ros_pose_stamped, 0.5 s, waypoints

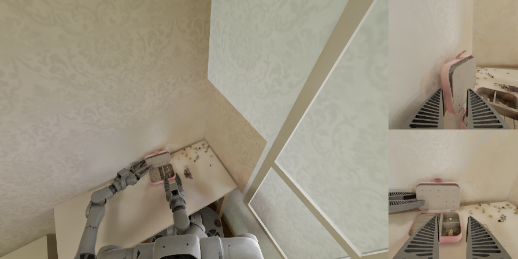R 451 55 120, 91 18 -36, 20 -98 0, 58. L 570 209 86, 69 -70 -20, -72 -70 -4, 47. Camera -80 -51 1214, 63 -4 -78, -8 -100 -1
right_pose: {position: {x: 0.4511, y: 0.0551, z: 0.1195}, orientation: {x: -0.821, y: -0.083, z: -0.562, w: 0.055}}
right_gripper: {position: 0.0583}
left_pose: {position: {x: 0.5705, y: 0.2093, z: 0.0861}, orientation: {x: 0.708, y: -0.314, z: 0.589, w: 0.232}}
left_gripper: {position: 0.0465}

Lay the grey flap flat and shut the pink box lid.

right_pose: {position: {x: 0.4509, y: 0.0550, z: 0.1196}, orientation: {x: -0.821, y: -0.083, z: -0.562, w: 0.055}}
right_gripper: {position: 0.0596}
left_pose: {position: {x: 0.5549, y: 0.2020, z: 0.0927}, orientation: {x: 0.647, y: -0.462, z: 0.594, w: 0.126}}
left_gripper: {position: 0.0404}
